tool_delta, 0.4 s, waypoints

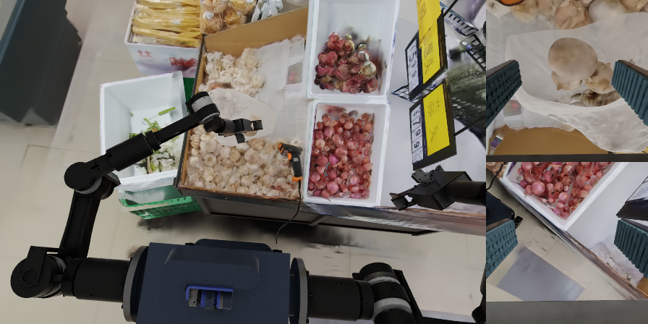R 470 842 212, 3 96 29, 81 -20 55, 84. L 31 1097 504, 30 88 37, -94 34 -6, 81. Camera 1295, 1 95 32, 100 -1 0

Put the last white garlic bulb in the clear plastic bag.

L523499416500499500502
